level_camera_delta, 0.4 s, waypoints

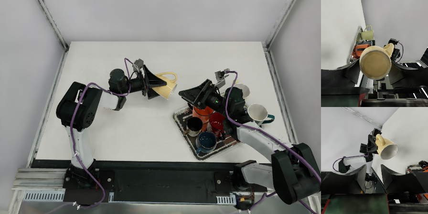R 80 729 468, -76 7 65, 30 92 26, 50. L -6 791 546, 96 5 27, 9 -99 -10, 80. Camera 940, -2 87 49, 100 2 0

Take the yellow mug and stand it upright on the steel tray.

R494491504504504514499 L498465490502498486458
